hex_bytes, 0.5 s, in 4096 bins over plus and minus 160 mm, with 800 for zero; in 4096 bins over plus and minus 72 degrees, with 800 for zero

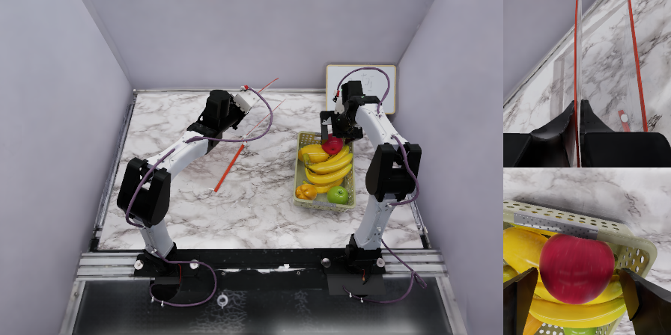R 318 846 591, -6 95 32, 100 5 6, 90. L -31 745 644, 50 35 79, 70 37 -61, 2. Camera 951, 1 87 49, 100 -1 0

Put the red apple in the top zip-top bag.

7ED80882A800800800055800800800800800800FFF
